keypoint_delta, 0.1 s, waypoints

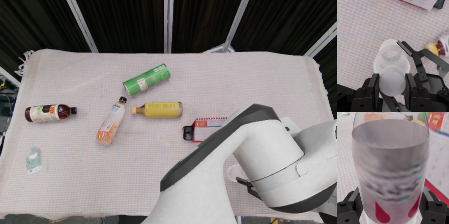R 266 756 78, -84 37 40, 43 1 90, 55. L 266 617 79, -1 100 3, 94 0 33, 27. Camera 867, 1 93 36, 100 -1 0

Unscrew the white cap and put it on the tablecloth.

R501501500519503535485501465 L502492503472500490528500498
